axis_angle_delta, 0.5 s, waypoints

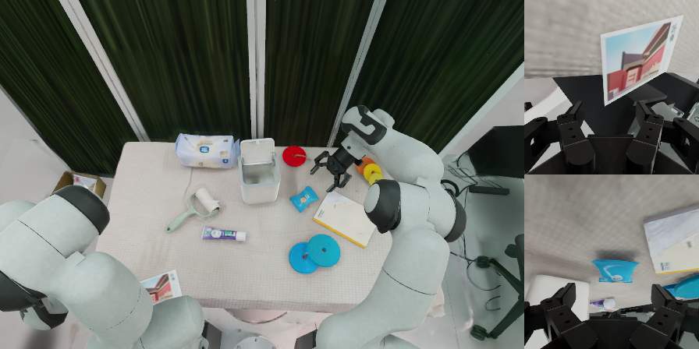R 570 -183 68, -50 58 -64, -76 -65 0, 85. L 87 414 28, -15 -68 -72, 31 -72 62, 60. Camera -22 4 1163, 48 3 -88, 8 -100 1

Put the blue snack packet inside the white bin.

right position: 0.1 0.0 0.1; rotation: 0.30 0.89 -0.35 0.1
left position: 1.3 -3.8 -2.5; rotation: -0.70 -0.15 0.70 0.2; gripper: 6.0
